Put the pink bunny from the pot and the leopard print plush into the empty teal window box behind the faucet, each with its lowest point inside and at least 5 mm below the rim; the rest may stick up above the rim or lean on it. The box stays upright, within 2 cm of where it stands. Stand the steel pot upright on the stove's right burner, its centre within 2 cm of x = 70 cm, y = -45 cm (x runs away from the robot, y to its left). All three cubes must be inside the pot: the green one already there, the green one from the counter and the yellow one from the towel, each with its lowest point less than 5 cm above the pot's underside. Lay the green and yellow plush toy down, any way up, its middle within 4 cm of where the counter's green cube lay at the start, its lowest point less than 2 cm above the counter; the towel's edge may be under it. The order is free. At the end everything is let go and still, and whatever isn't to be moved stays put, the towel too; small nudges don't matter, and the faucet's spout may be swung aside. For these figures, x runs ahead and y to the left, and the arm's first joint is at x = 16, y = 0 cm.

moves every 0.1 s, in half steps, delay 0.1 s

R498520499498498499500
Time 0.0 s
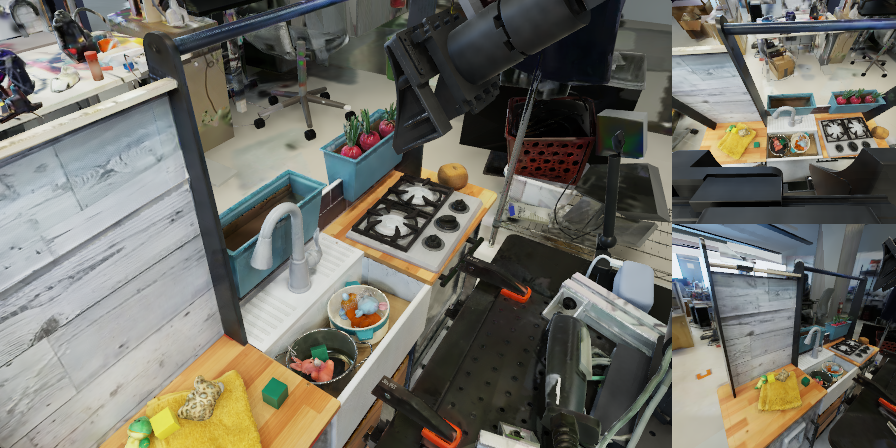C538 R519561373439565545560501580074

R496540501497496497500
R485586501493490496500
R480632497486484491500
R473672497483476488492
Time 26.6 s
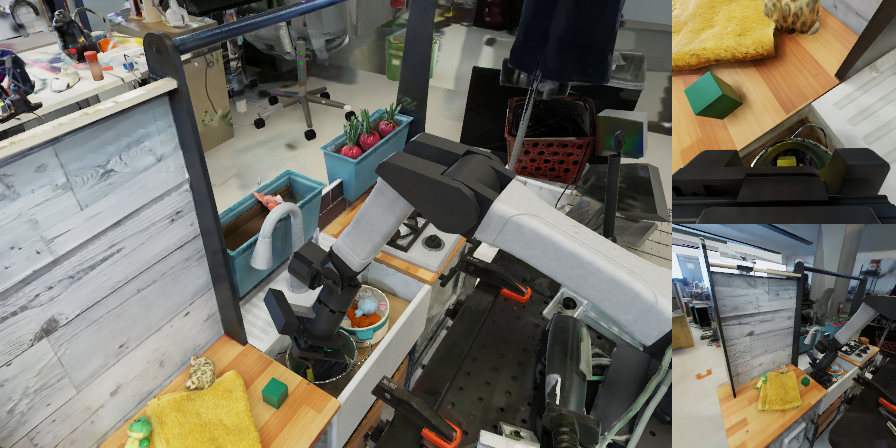C538 R487682377455583466460515590044

hold
hold
R494466504503500503500
R489434509506500506500
R507396498504500506500
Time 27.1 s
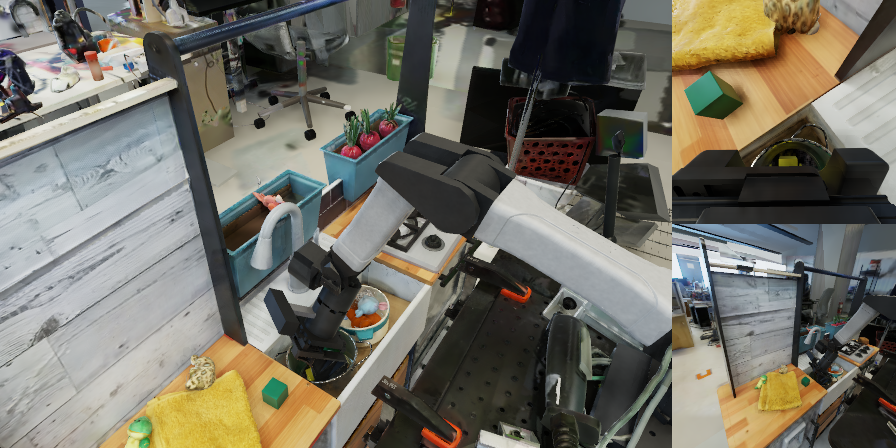C538 R488681376456583466460516590043

R516366495504500506500
R518346485504508506500
R520346471505514504500
R508374456506536502500
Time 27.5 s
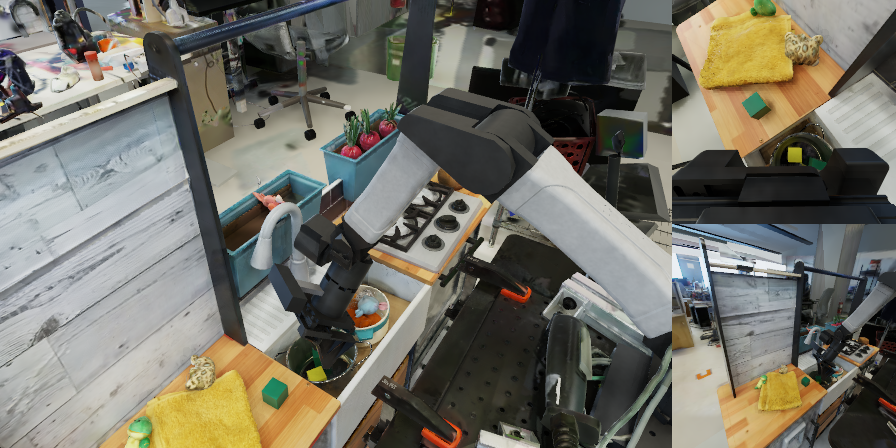C538 R491660374453582468461513591043

R492400449506556500500
R484424429503576497506
R487434420500592494506
R490446429500600494506
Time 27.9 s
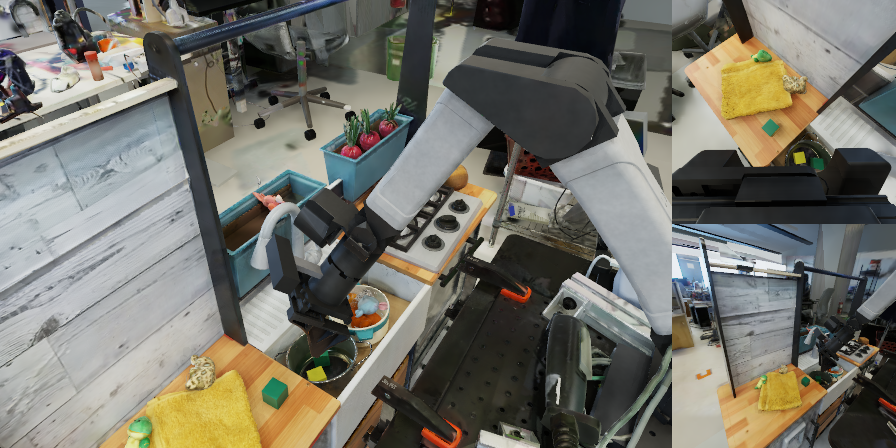C538 R486645363442580487485505599049

R490454442501602496500
R491474463503596497500
R496488475505588497500
R489512494504570499500
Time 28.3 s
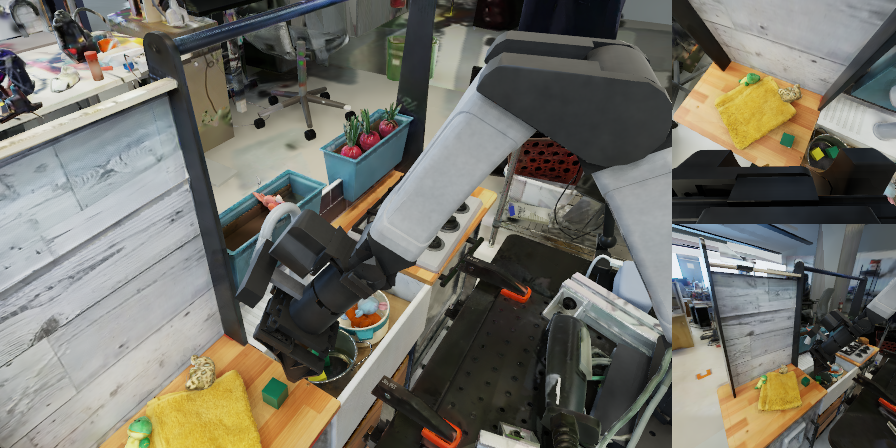C538 R482641352443581511524503597050

R480528508504556499500
R477536518504538499500
R483540520503526497500
R492530512503516497500
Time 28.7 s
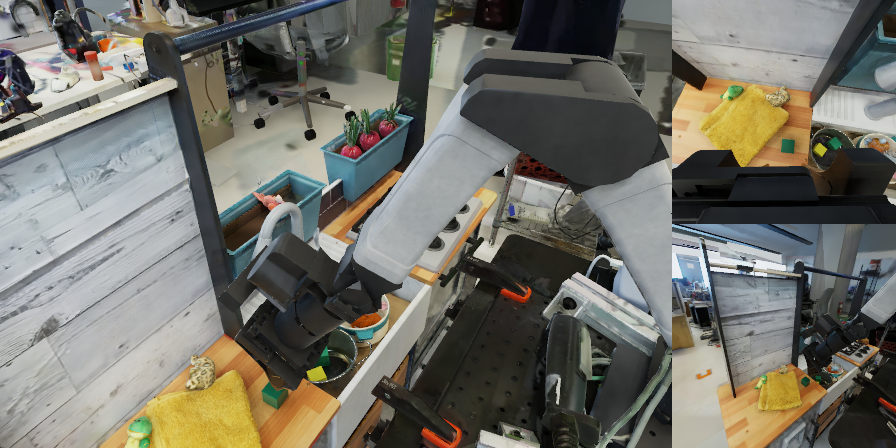C538 R478644352446581524542502591050

R490520509503512499500
R494512504502508501500
R497510503502508501500
R502510501501506498500
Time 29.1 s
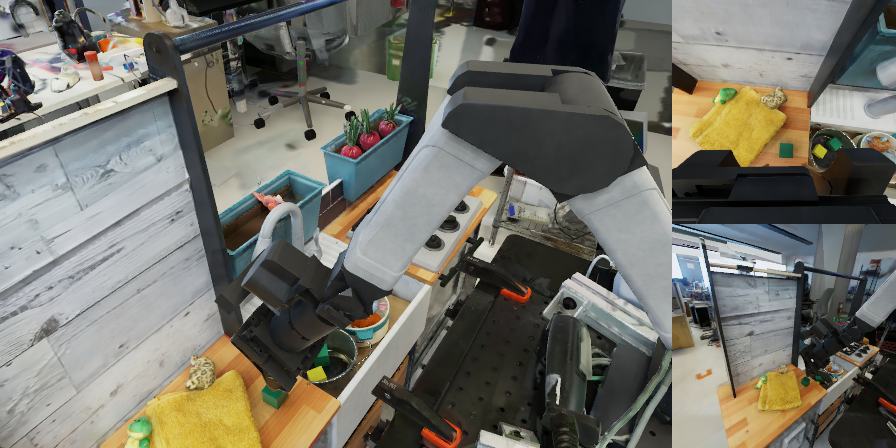C538 R476645353446580526545501589050

R504512501501506496500
R502512501501506496500
R502512501501506498500
R506510500
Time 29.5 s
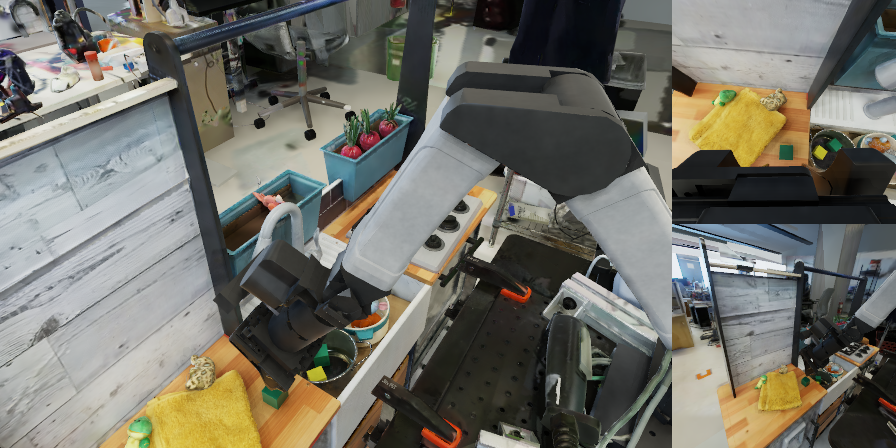C538 R476646353447580527546501589050

R506506500
R504504499
R504504499
R503504497
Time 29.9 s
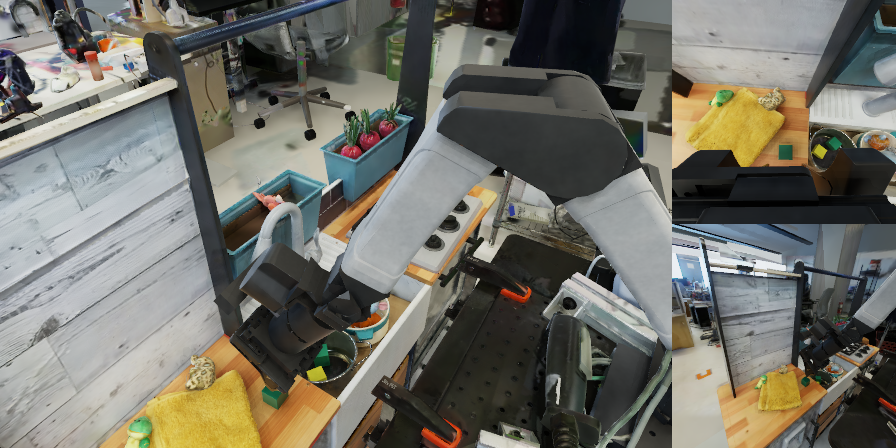C538 R476646354447580528547501588050

R503502497
R503502499
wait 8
R499514502501498498505
R495526503501498498505
R487546508500498500505
R475552513
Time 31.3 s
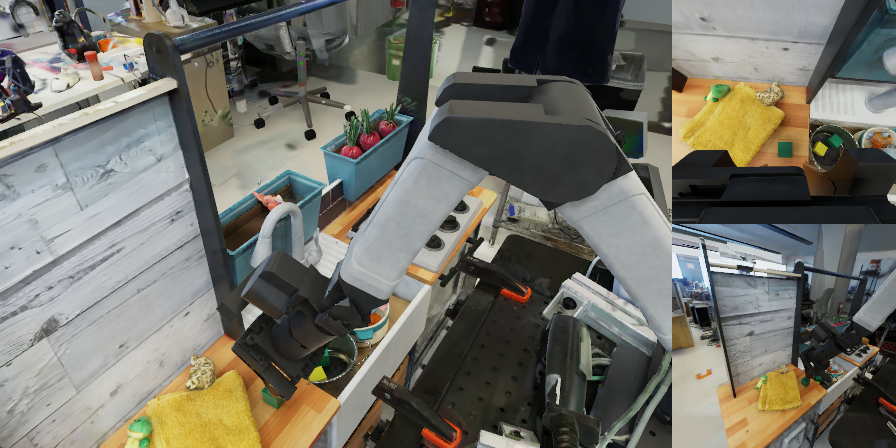C538 R478652353450582527547500588055

R465544516
R466534514
R466522514503498505500
R468514514502498507500
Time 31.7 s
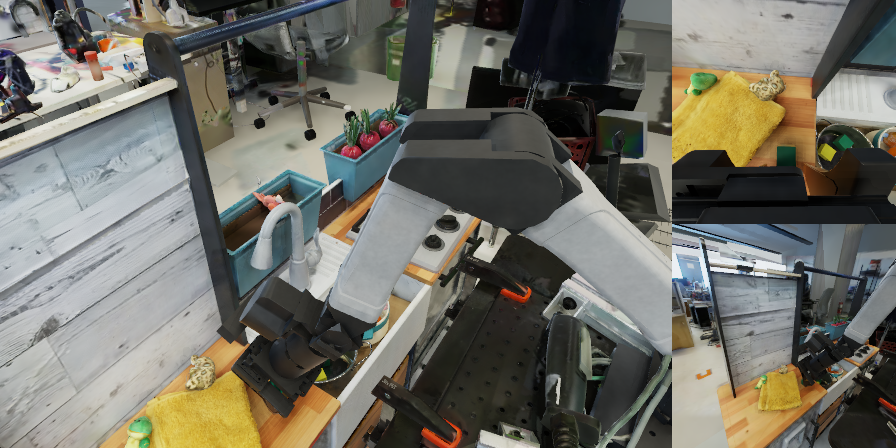C538 R476661353450583527547500588056

R470506513502498507500
R475500513503498505500
R479494512
R479490512503498505500
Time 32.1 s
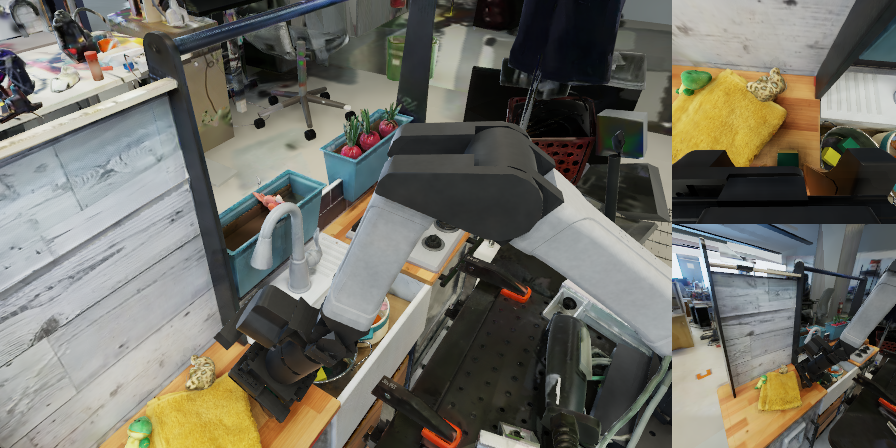C538 R474664354450582527547500588056

R482490511
R482490511
R483490511
R487492508
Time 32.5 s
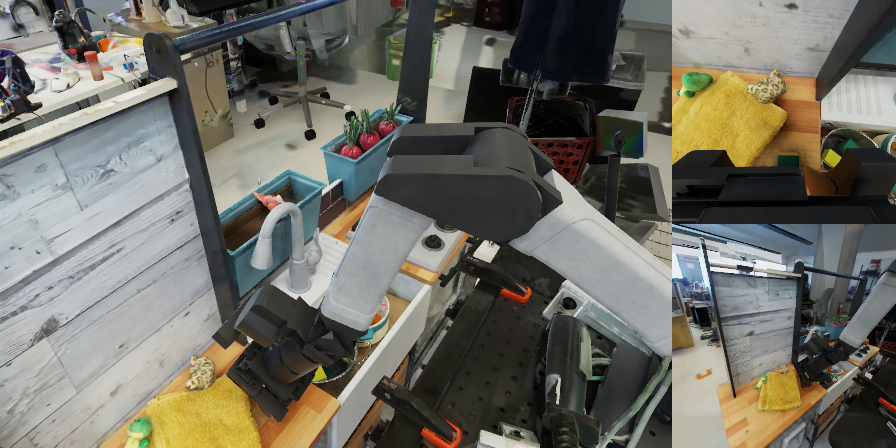C538 R473663354449582527547500588056

R492494506
R497498503
R497498501
hold
